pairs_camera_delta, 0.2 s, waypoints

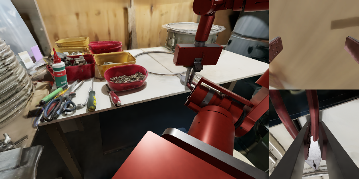R 243 -32 584, 0 80 60, -100 2 -3, 10. L -493 357 -110, 2 82 57, -59 47 -66, 94. Base. Head -54 34. Camera 329, 0 -83 -56

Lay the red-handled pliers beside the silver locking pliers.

R: position x=+0 y=+2 z=+3 rotation rx=+0.1 ry=+0.0 rz=+0.0 grip=-10 | L: position x=+0 y=+0 z=+0 rotation rx=-0.1 ry=-0.1 rz=+0.0 | head pan=+0.1 tilt=+0.0
